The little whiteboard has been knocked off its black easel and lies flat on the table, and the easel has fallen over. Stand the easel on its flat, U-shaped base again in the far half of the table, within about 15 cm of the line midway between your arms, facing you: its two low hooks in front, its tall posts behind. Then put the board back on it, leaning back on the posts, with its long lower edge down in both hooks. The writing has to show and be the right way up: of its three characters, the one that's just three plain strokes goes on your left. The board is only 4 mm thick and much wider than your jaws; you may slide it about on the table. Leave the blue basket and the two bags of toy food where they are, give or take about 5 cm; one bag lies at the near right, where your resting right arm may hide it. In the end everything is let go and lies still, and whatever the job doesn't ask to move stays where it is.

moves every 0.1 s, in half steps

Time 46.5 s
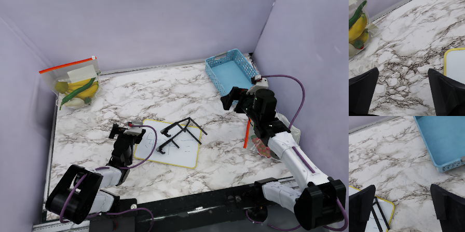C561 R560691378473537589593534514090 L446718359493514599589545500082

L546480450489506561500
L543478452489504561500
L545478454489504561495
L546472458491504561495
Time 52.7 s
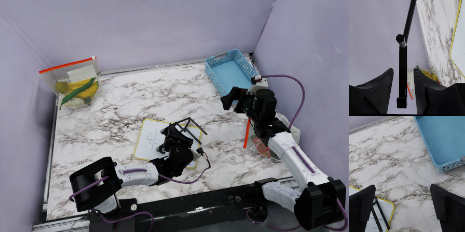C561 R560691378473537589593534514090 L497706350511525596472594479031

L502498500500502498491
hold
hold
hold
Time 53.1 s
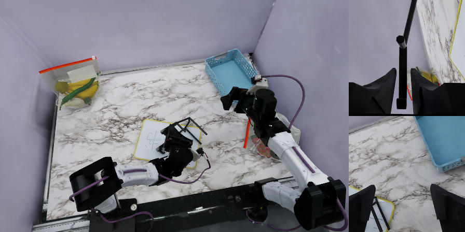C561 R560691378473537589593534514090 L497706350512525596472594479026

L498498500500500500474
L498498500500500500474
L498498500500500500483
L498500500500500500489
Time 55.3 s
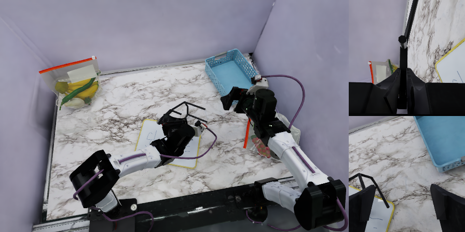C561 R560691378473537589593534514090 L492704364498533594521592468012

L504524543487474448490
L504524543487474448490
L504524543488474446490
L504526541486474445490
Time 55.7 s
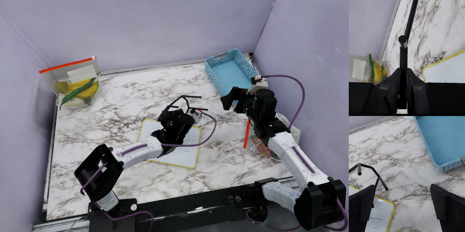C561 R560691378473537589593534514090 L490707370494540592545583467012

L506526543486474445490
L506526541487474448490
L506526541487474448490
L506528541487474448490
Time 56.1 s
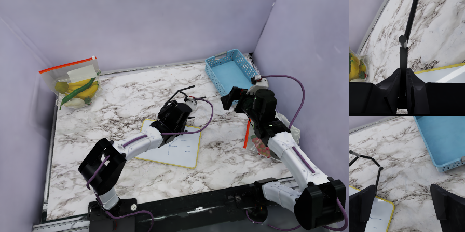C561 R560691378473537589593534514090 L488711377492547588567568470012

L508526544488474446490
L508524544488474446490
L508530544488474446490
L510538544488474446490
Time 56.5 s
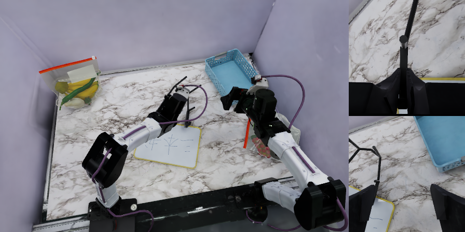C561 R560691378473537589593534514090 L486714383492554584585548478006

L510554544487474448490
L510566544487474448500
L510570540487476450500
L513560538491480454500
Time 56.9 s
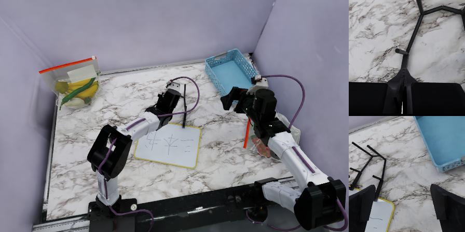C561 R560691378473537589593534514090 L483725388492562578595528487000

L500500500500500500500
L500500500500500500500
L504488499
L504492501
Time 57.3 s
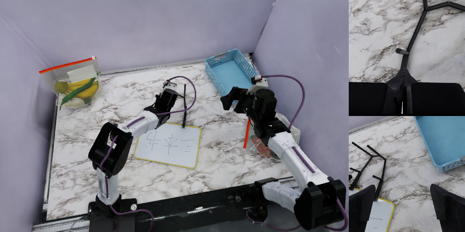C561 R560691378473537589593534514090 L482728389492564577596525489000

L508492499
L505498497492504497517
L503504496483508491517
L499510496473512488533
L496508501470512485518
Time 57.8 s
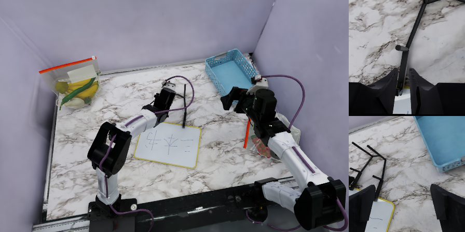C561 R560691378473537589593534514090 L481729388496570572597521485027

L500514502466514485520
L505526495464516487509
L508538489465516489507
L507540483467516491500
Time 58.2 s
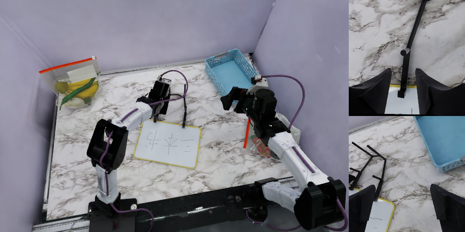C561 R560691378473537589593534514090 L479731389504578562597511479041

L506534485471514492500
L507526491473514492500
L505522495475514492500
L505522495477512493500
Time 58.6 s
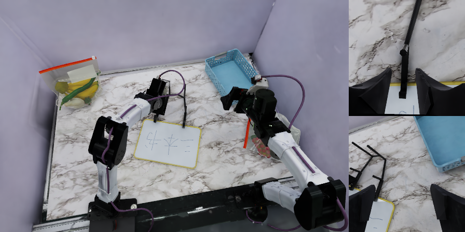C561 R560691378473537589593534514090 L478734388510585552596505474042

L505518493482510495500
L507514493486508498500
L511508496492508499500
L510504499494506499500
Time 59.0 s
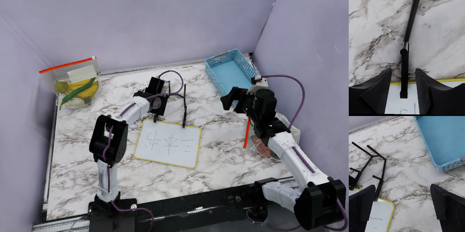C561 R560691378473537589593534514090 L478736387512587548596502472042

L510504501496504499500
L508504503
L508504503
L504504499
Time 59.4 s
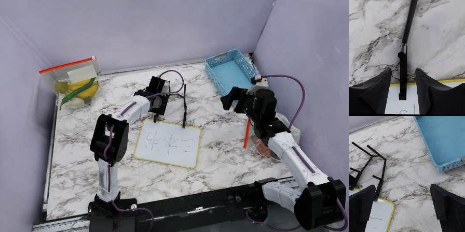C561 R560691378473537589593534514090 L479736388513588546596501471042

L502502498
hold
hold
hold
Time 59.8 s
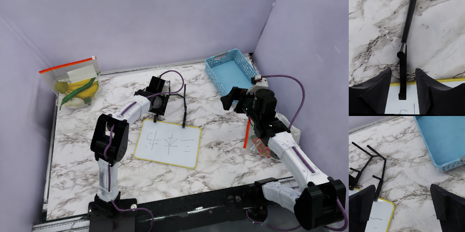C561 R560691378473537589593534514090 L479736387513588546596501471042

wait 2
L502506500500500500494
L502512502500500500494
L502512502500500500495
L501514504
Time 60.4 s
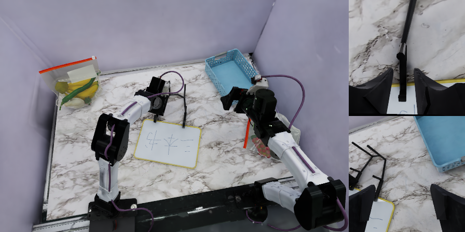C561 R560691378473537589593534514090 L479738387512589545596501471036

L503514507
L503512507
L503512508
L503512508
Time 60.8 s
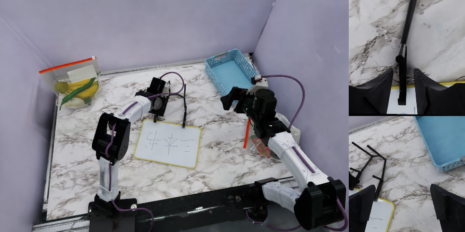C561 R560691378473537589593534514090 L479739387512589544596502471036

L503514507
L501518504
L501520504
L500524500
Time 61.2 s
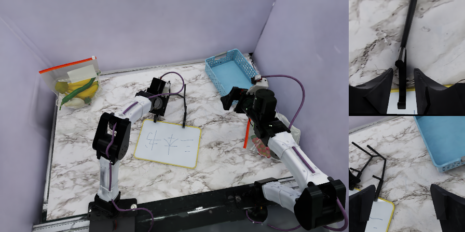C561 R560691378473537589593534514090 L479740388513588545596501471036

L500526498
L498528498
L498526498
L498528498
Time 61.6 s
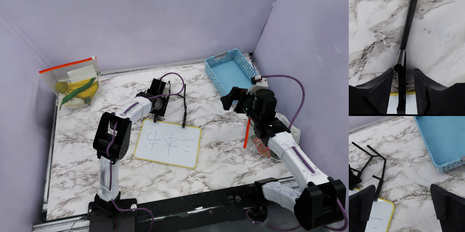C561 R560691378473537589593534514090 L480741389513588546596501470036

L500500500
L500500500
hold
hold
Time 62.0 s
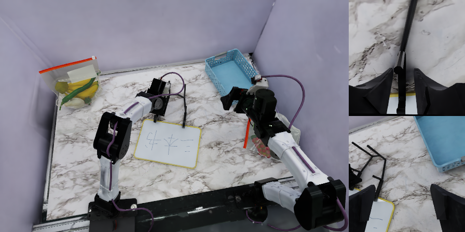C561 R560691378473537589593534514090 L480741389513588546596501470036

hold
hold
L498500498500500500488
L498498498500500500488
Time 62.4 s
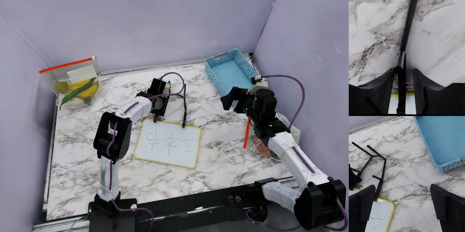C561 R560691378473537589593534514090 L480741389513588546596501470029

L498500498500500500467
L498500498500500500475
L498498498502500500485
L498500500502500500489
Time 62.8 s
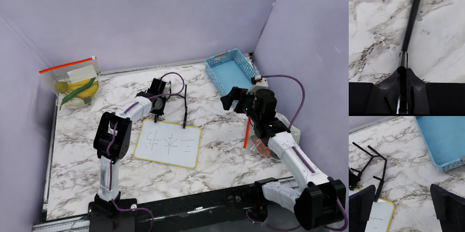C561 R560691378473537589593534514090 L480741389513588546595501470012

L498500500502500500489
L498500500502500500489
hold
hold
hold
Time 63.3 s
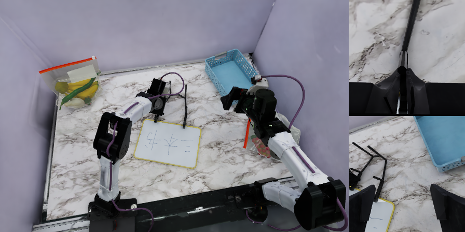C561 R560691378473537589593534514090 L480741389514588546595501470012

hold
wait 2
L502486502500494500490
L503474505500490500490
L512474516500474500490
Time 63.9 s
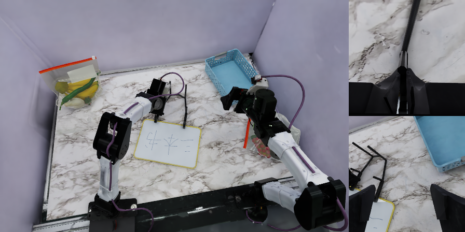C561 R560691378473537589593534514090 L480741389513588546596501471012

L516474527500460500490
L525478538504452499490
L527494534502452498490
L521506521498456500490
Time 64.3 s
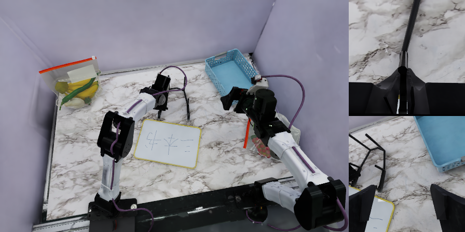C561 R560691378473537589593534514090 L482738394504587550599502488012

L512506514498466500490
L506504511500474500490
L506504511500478498490
L510508514502482498490
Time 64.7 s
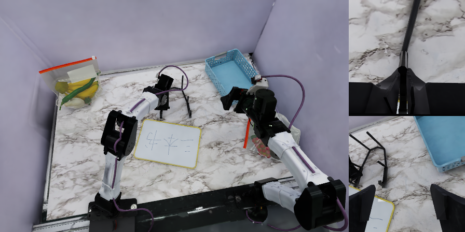C561 R560691378473537589593534514090 L482740394499587549600502499012

L512510514502486498490
L511508510502490498490
L512504512502492498490
L510504512504492499490
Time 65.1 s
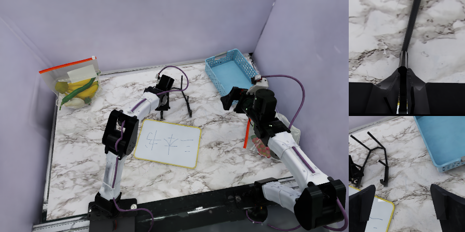C561 R560691378473537589593534514090 L483741394497588548600502502012

L510504512504494499490
L510504512504494499490
L510504512502494498490
L510504512502494498490
L510504512502494498490
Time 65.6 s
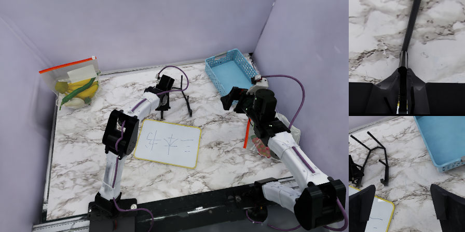C561 R560691378473537589593534514090 L483741395497587548600502503012

L509502509
L507502507
L504502503
hold
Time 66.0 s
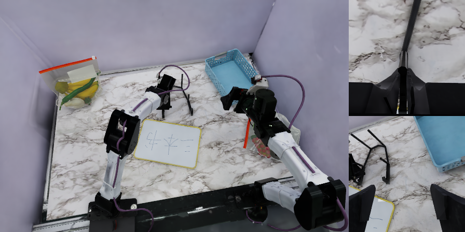C561 R560691378473537589593534514090 L484741396496587550600501505012

hold
hold
L500500498500502500514
L498500498500502500514
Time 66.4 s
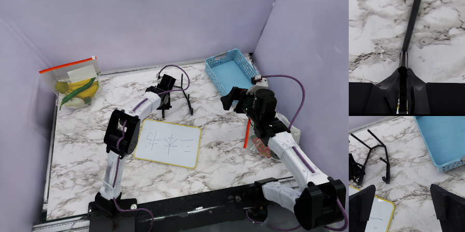C561 R560691378473537589593534514090 L484741396496587550600501505018

R471510504495486493485 L498498498500502500528
R442522510488472484485 L500496498500502500517
R446518510490474484489 L500496498500502500511
R440508511490470482484 L500468488
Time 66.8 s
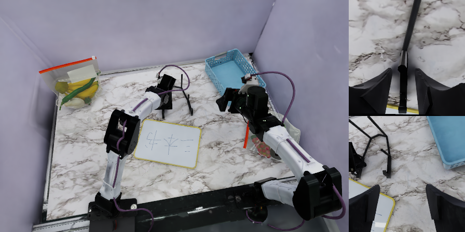C561 R554697379467545583593531520073 L484741396496587550600501505040

R442498508494468483485 L501440478498500500500
R442492510494468483489 L500426474
R428506508491460480484 L499418449499488496500
R422516507487456478484 L498412433503478490500
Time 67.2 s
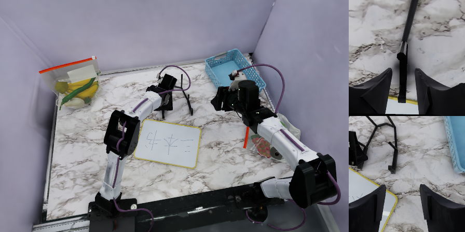C561 R545699381459552575591526532051 L485738392495588547600502507040

R439510503492466483489 L494422445505478491500
R437514499490464482500 L490444430503470490500
R436518493490462482500 L489466426501462490500
R442508498494464485500 L483484425497464492500
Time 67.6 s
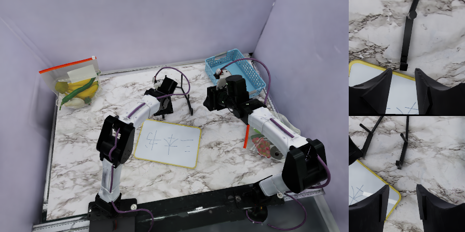C561 R535703382452560564587521545045 L484733382493589545598498520040

R432518494492460485500 L487478423499460490500
R431526488490458482500 L489470422502456486500
R438516493492464485500 L486470431504462488500
R433520490490460484500 L487470423502458488500
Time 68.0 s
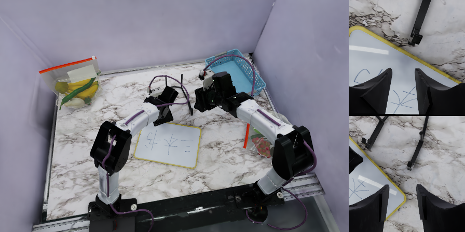C561 R525709381447568552580518558045 L484733370490590543593493536040

R433524486488458484500 L485472421502456488500
R441516489492464487500 L482480427501460492500
R435526487490460484500 L482482418499458492500
R434530480486458484500 L482482415499454490500
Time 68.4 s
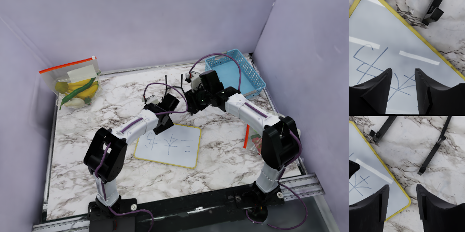C561 R516714381445574539571516569045 L485732360487591540584488552040

R441520487490462486500 L479484424499460492500
R438526481488460486500 L478484418499458492500
R439532475484456484500 L478484416499454490500
R446522480488462486500 L477488424499460494500
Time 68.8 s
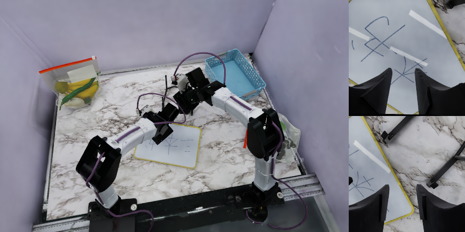C561 R506719381445580526559515579045 L484731349486592537573484567040

R443530474486460486500 L478490418497460493500
R453532463484462486500 L477490424497460493500
R452526467486462488500 L473494421497460493500
R466518469487470490500 L472492439496470497500
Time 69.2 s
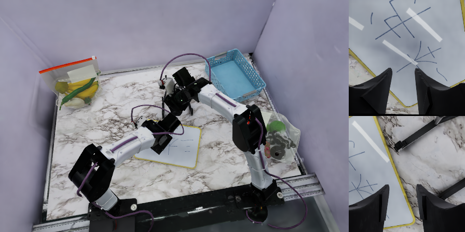C561 R497724379447584513547516587045 L484731339485593534560481578040

R476516468487474492500 L473492450496474497500
R482510471489476492500 L474494456496476499500
R477508474491478495500 L475498450496478501500
R477510474491478495500 L477498450496482501500
